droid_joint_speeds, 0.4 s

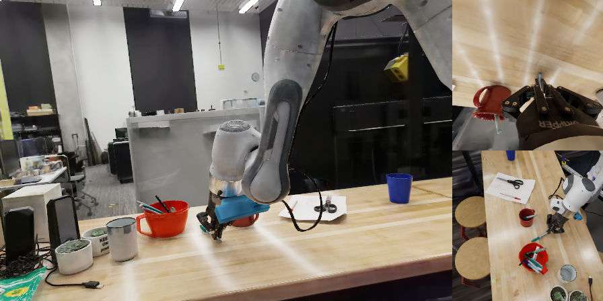R joints 29 23 -24 -134 -34 180 54, 598 74 23, 40 -9 -91, 22 98 0, 8. Camera -28 544 354, 76 -64 -12, -65 -76 -7

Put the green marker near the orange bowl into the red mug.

[-0.71, -0.36, 0.85, 0.46, 1.36, -1.24, -0.67, 1.00]
